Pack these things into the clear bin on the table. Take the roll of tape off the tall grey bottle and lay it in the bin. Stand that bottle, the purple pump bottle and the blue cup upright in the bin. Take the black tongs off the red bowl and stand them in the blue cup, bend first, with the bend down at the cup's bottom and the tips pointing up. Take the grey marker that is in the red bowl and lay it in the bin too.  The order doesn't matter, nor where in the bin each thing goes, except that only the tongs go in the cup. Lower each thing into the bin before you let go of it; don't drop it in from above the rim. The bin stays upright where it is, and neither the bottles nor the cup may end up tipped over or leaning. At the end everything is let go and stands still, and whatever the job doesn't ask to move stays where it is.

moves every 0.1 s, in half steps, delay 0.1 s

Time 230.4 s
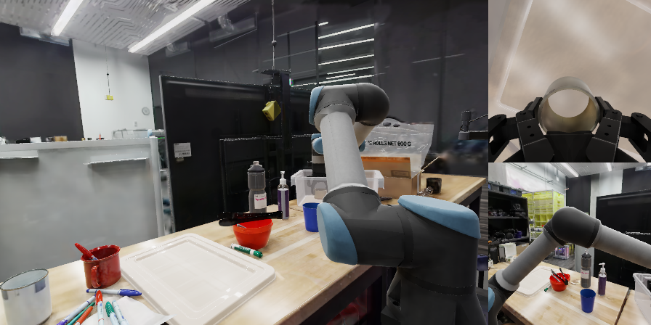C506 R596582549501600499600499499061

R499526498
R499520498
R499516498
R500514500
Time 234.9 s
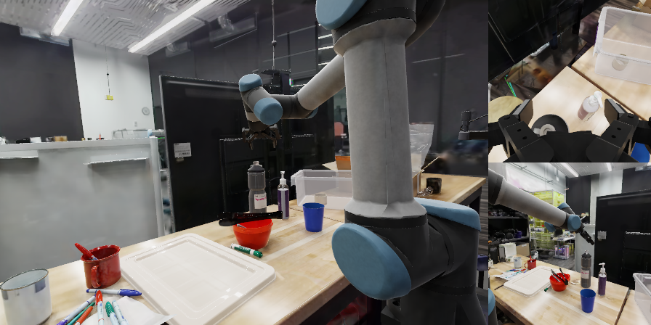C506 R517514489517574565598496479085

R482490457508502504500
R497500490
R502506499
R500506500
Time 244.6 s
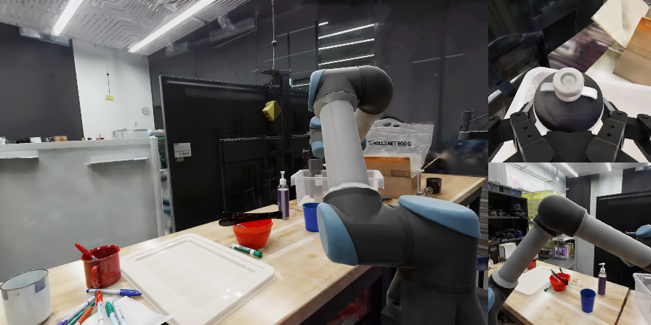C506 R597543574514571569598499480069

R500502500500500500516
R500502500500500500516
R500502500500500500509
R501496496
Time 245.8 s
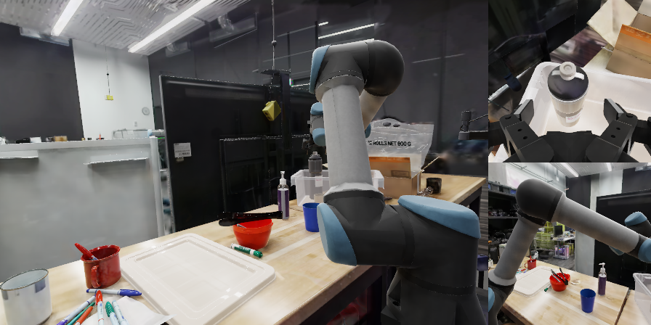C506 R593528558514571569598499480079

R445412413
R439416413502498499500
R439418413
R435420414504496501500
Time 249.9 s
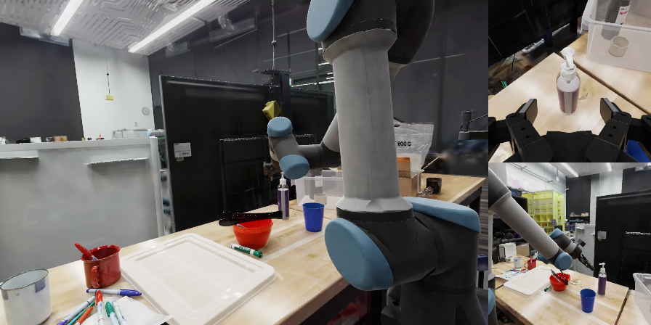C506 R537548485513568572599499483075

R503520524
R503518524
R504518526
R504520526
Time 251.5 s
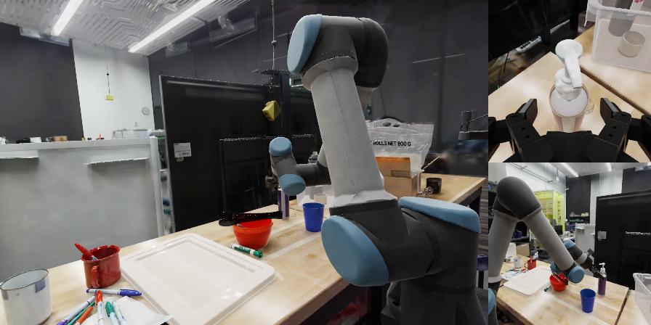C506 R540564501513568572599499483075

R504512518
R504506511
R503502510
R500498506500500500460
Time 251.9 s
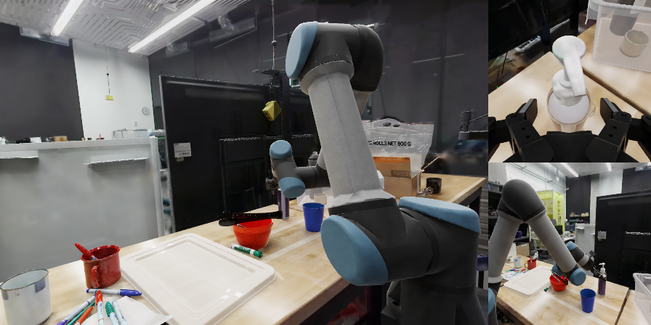C506 R540567503513568572599499483075

R500498506500500500460
R501498504500500500460
R501498504503500501460
R501500502500500500460
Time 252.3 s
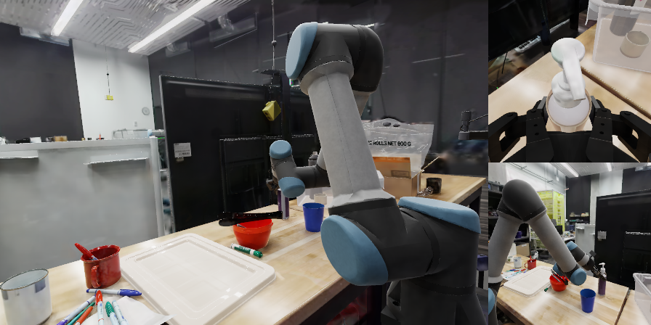C506 R540566504513568572599499483045

R501500502500500500460
R500492500500500500460
R500486500
R502462499
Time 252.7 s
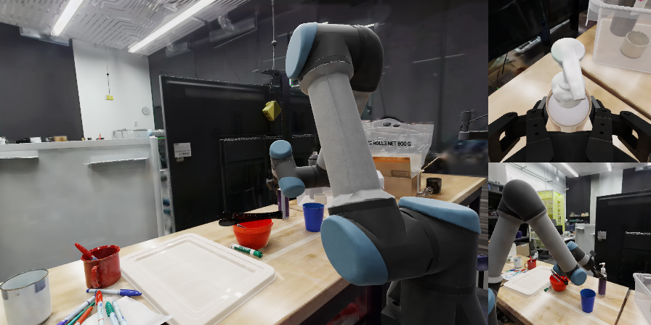C506 R540566504513568572599499483045

R504442501
R524412509502496499490
R542400518502494499490
R563396526503490501490
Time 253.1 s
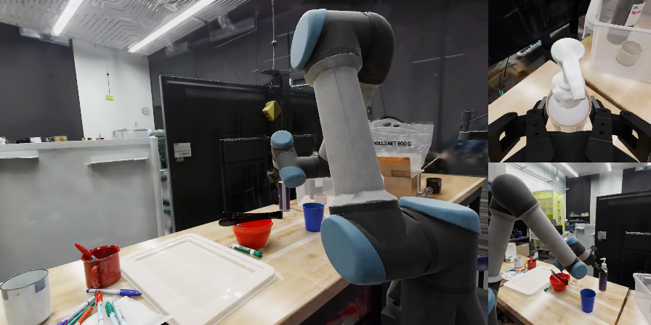C506 R543556505512569572599499484045

R572400529501490502490
R582408533503488501490
R584410534502488499490
R588414533502486499490
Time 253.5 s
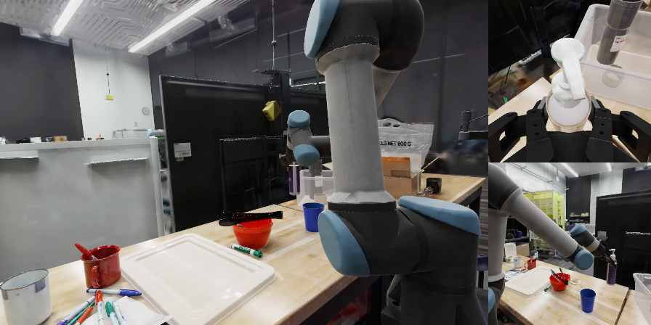C506 R556540510507569572600500491045

R589414535502486499490
R591418534503486501490
R591420536503486501490
R593420535502486499490
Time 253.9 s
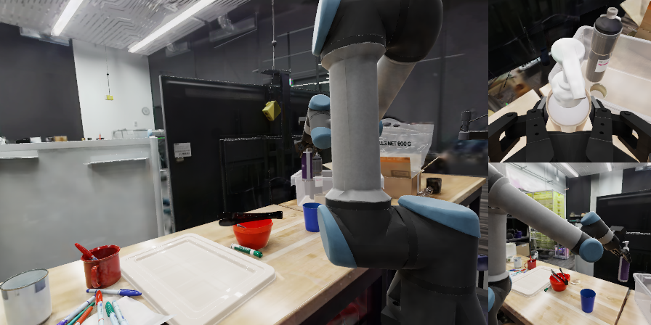C506 R572526517500569572600500500045

R593420535502486499490
R576434528502488499490
R560448523502490499490
R529470512
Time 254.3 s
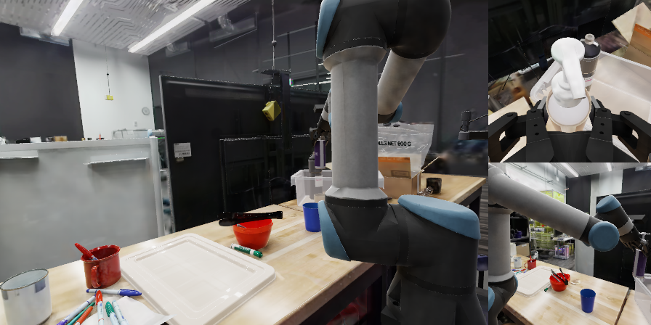C506 R588514522494569572600500508045

R514484504
R500496500
R500496500
R500496500
R500496500
R500496500
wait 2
R506504511
R526524542
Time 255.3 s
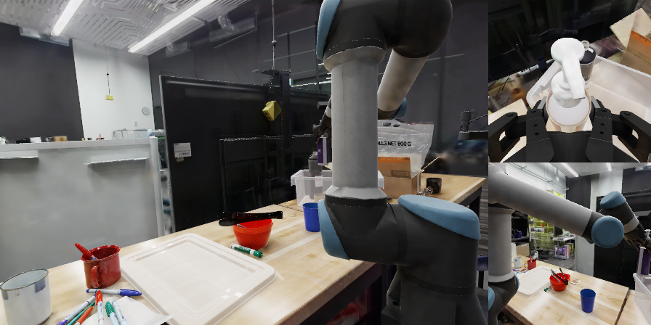C506 R590512524493568573600500510045

R553556586
R579592624
R596624642
R606648642
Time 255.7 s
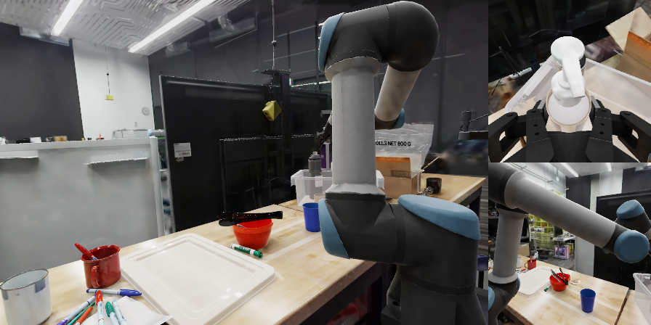C506 R600522540493568573600499510045

R605664630
R595662608
R576640581
R549596547
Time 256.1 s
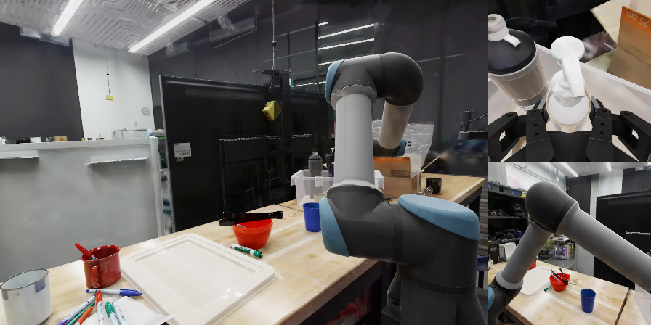C506 R618550562493568573600499510045

R521548521
R506516505
R503506501
R503506501
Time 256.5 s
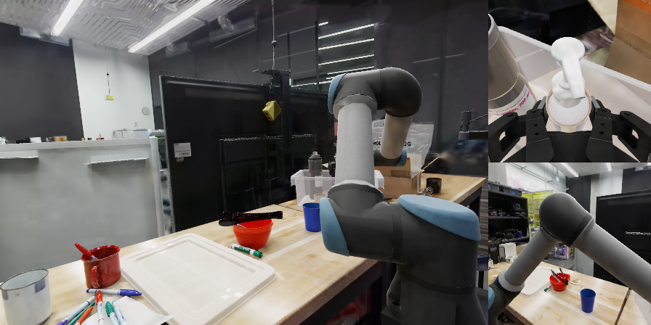C506 R623558566493568573600500510045

R500504500
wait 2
R500506500498500501490
R500510500
R500518500
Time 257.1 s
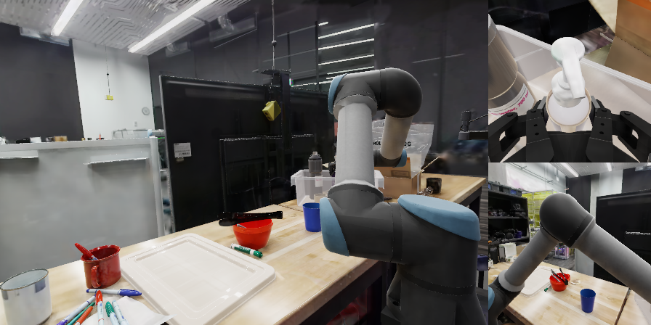C506 R623559567493569572600500510045

R500524500
R500526500
R499524498
R499516498
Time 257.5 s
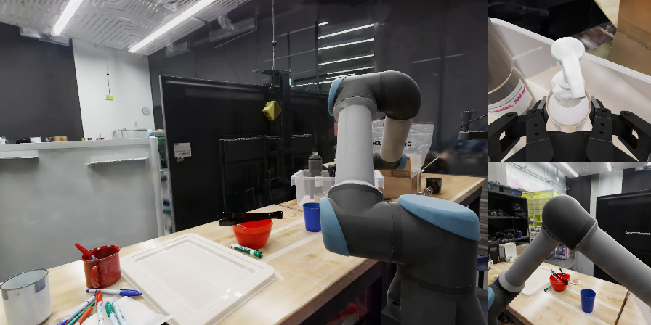C506 R623562567493569572600500510045

R499512498
R499506498
R499504498
R499504498498500501527
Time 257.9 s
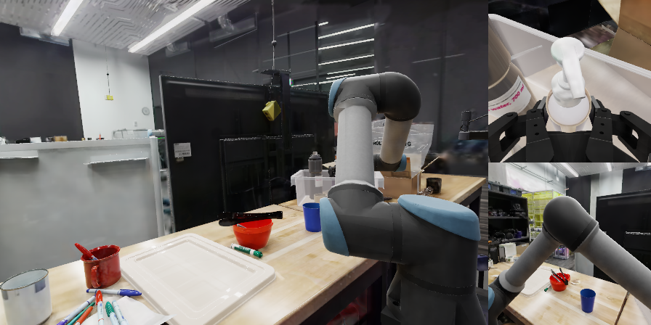C506 R623564567493569572600500510045

R499504498500500500527
R499502498500500500527
R500500500500500500519
R500496494498500501507
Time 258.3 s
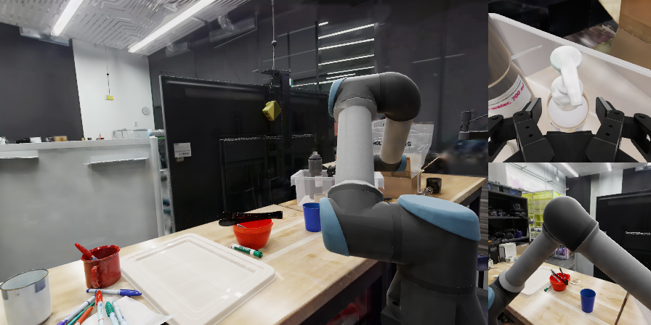C506 R623564567493569572600500510068

R501490489
R504470472
R506456458
R506430433
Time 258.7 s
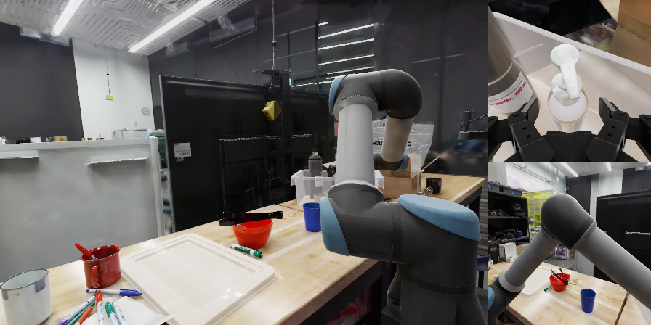C506 R623562563493569572600500510072

R506418420
R496404409502506499460
R484404411500510500460
R466406412500520500460
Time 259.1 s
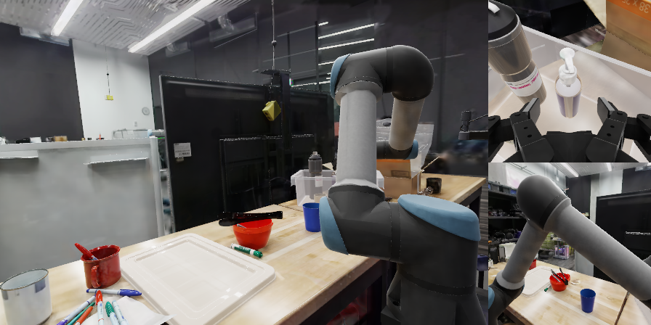C506 R623548549494569572600500508061

R456408415500528500474
R444412417500536500490
R438412419500540500500
R433416423498542501500
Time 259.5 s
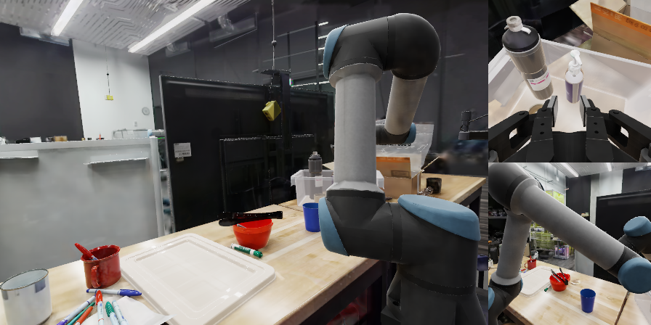C506 R615532534507570571599500490028

R432418425498544501500
R431422428498544501500
R429424428500544500500
R428428431500544500500
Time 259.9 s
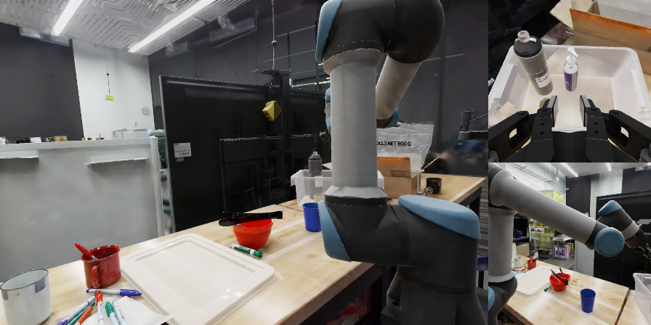C506 R603518520526571565593500463028

R428428433500544500500
R429428435498544501500
R429428436498544501500
R427428437500544500500
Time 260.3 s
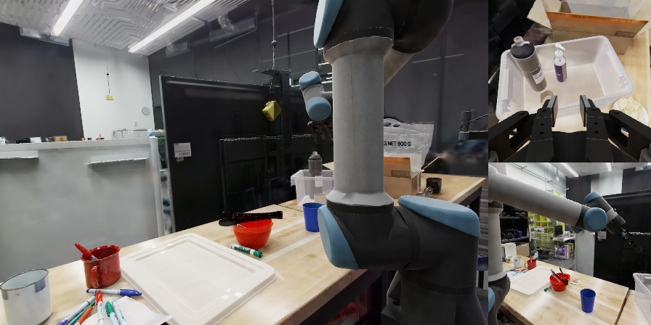C506 R591506508543572554579499438028

R427428437500544500500
R426428438500542500500
R426430440500542500500
R426430440502544499500
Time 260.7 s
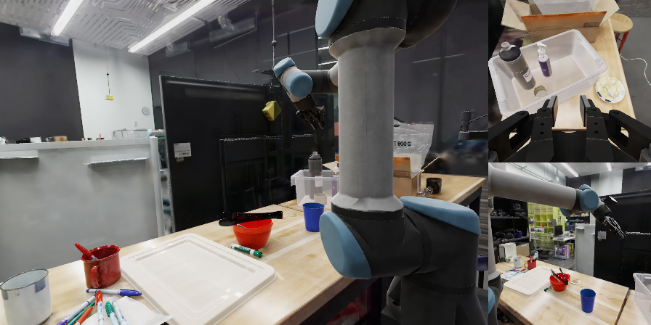C506 R577494497557573539559498419028

R426434440500544500500
R439446452500536500500
R451460465500528500500
R476480483502514499500
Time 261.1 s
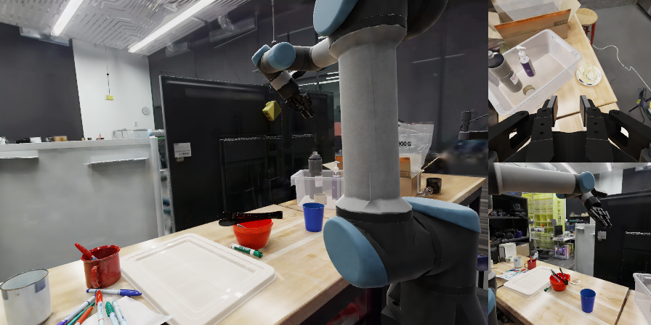C506 R565484487565573523536498407028

R489490493
hold
hold
hold
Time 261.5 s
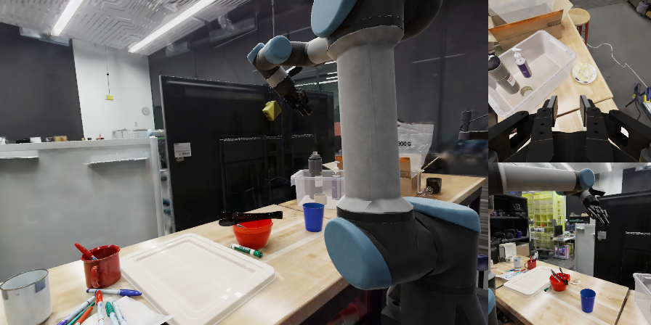C506 R563482485566572521532498405028

hold
R485512499
R446550496499500504500
R393604488
R345656469498498507500
R315694441
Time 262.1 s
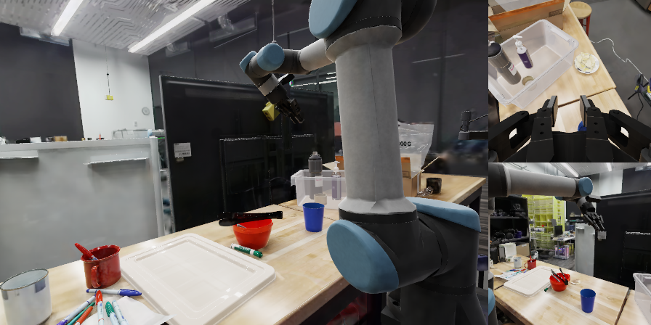C506 R551493484564574521532499405028

R305718407497498505500
R374646429
R385646409
R385658381499502498500
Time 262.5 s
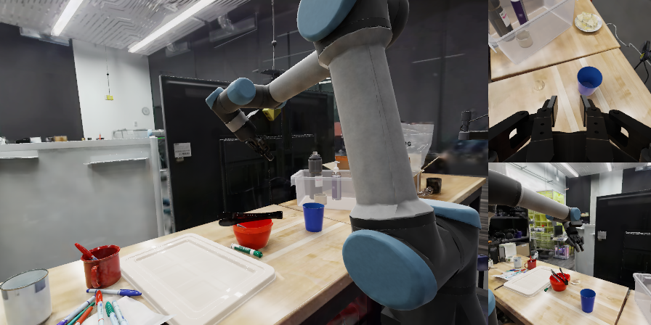C506 R522525471562575521533499406028

R364700336501502496500
R402668342502502493500
R437630369502502493500
R466582414
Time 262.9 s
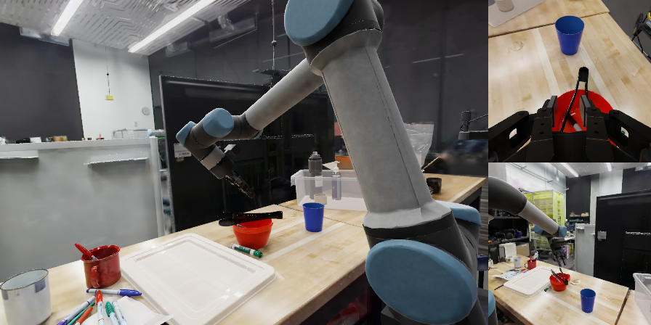C506 R501556445564573521532499405028

R487538460
R496512489
R499506498
R501506497
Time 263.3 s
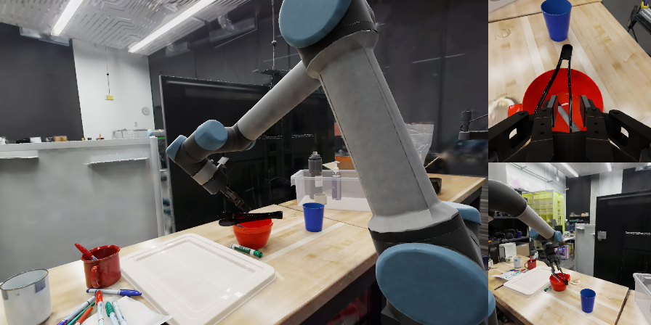C506 R498563437565573521532499405028

R501504497
R501504497
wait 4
R504512501
R509522501
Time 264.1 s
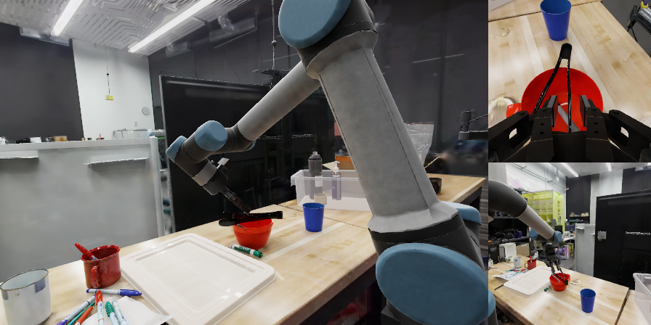C506 R498563437566573521532498405028

R513530502
R514530504501502497500
R512528505
R513526506
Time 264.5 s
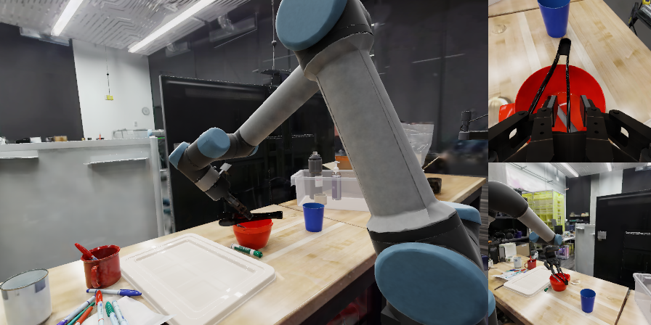C506 R500568437566572521531499405028

R512520505
R510518505
R508510504
R505508503
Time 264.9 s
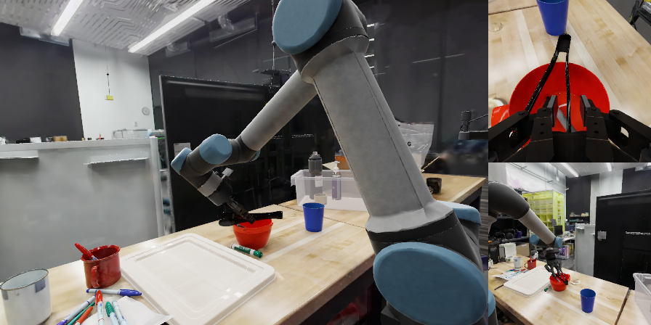C506 R502572438566572521531499405028

R503502503500500500472
R503502501500500500472
R503500501500498500475
R501500502500498500490
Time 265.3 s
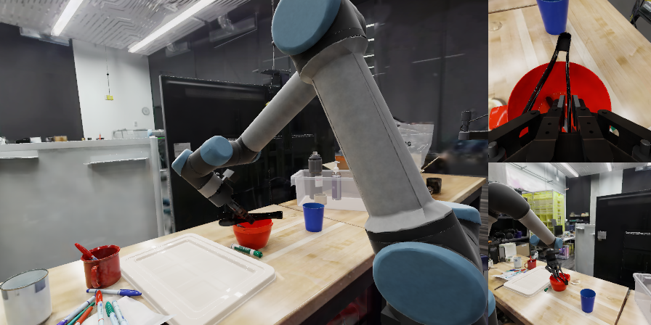C506 R502573438566572520531499405007

R501490502
R501484502
R506460505
R511442507501502504496
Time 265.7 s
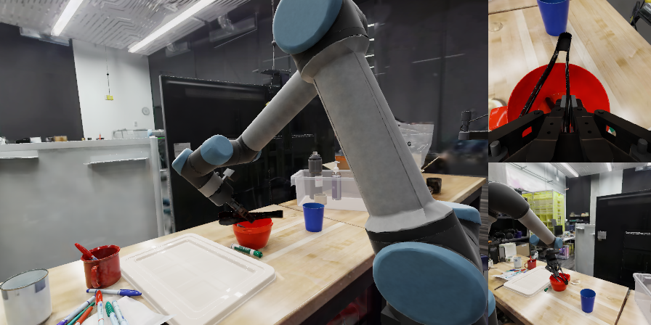C506 R503572438566572521531498405004

R533424519503506516496
R551422530505510528496
R562428537508514537496
R559438534508516539496
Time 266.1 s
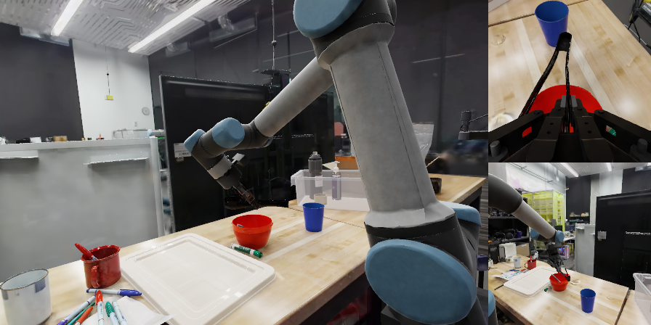C506 R509560441559579519527503404004

R555448529507516542496
R553450527507514542496
R550454526507514542496
R550454526508516539496
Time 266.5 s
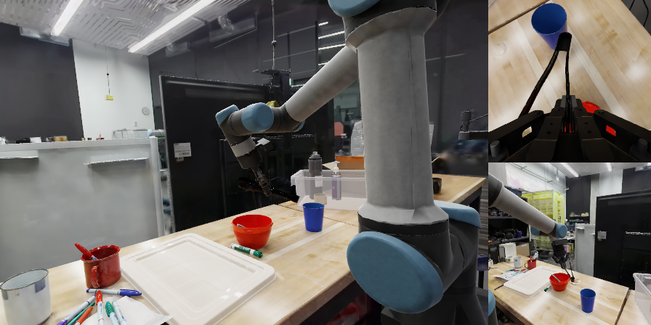C506 R519551446538591518515513402004

R550456526506516540496
R550456526508516539496
R548456527506514540496
R548456527508514539496
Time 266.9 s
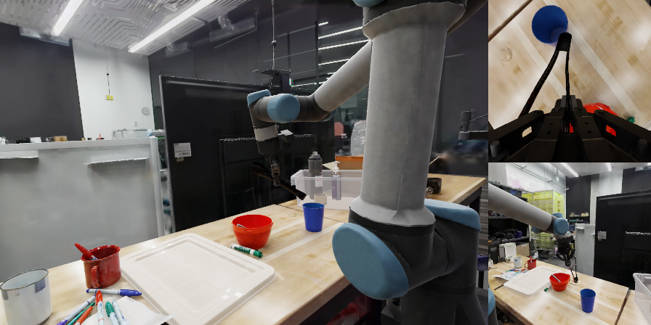C506 R528544451516597519501519402004

R548458527506514540496
R550460524508516539496
R550460524508516539496
R550458524509516541496
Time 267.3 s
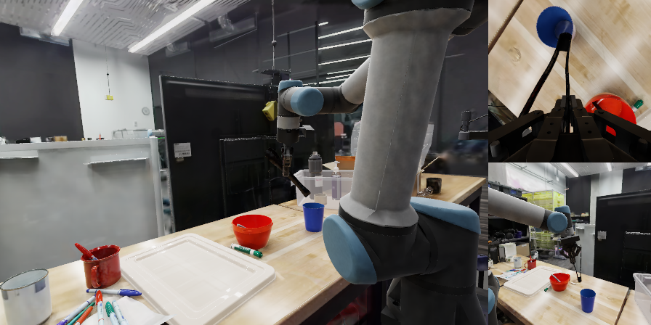C506 R536537456493597522487521403004

R540464521507512534496
R531472517504508526496
R515486508504504511496
R508494504
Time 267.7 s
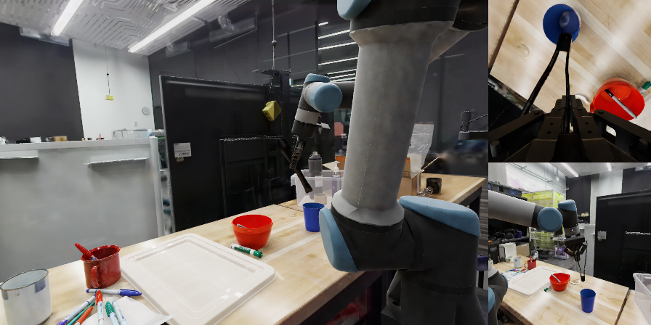C506 R543531460476593527475521405004

R501498497
hold
hold
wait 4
R513508506498502507496
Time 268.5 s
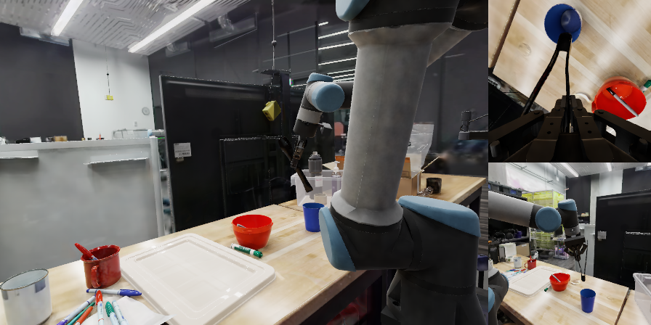C506 R543531460475593528475522406004

R536526522495506525496
R562536537494510540496
R560530536498512539496
R533514519500506521496
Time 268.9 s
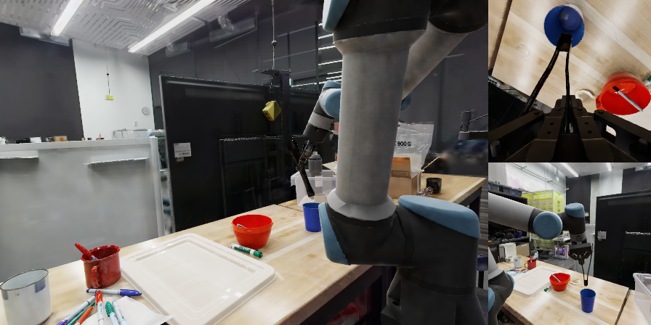C506 R551535464462588527468515406004

R508504506500502506496
hold
hold
hold
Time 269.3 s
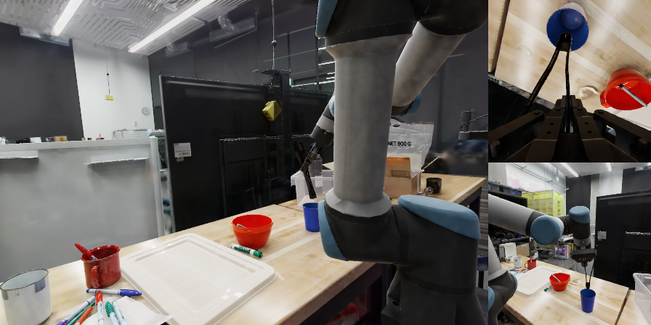C506 R553536465457586528465513407004

hold
R498512501
R500524500
R500532500
R500532500
